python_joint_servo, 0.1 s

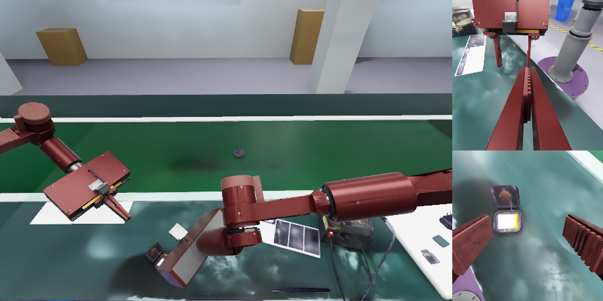R joints 28 92 -12 -90 60 49 48, 529 129 72, 35 52 -78, 84 -54 1, 69. L joints -20 49 -6 -68 -145 93 94, 559 251 159, -46 -75 -47, -85 53 -1, 0. Base. Camera 255 0 611, 78 1 -63, 1 -100 0
right.servo_j([0.493, 1.610, -0.205, -1.564, 1.055, 0.854, 0.841])
right.gripper.move(0.069)
left.servo_j([-0.345, 0.864, -0.106, -1.185, -2.536, 1.619, 1.649])
left.gripper.move(0.000)
base.move(0.000, 0.000, 0.000)

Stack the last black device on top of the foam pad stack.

right.servo_j([0.477, 1.664, -0.208, -1.558, 1.024, 0.847, 0.873])
base.move(0.000, 0.000, -0.001)
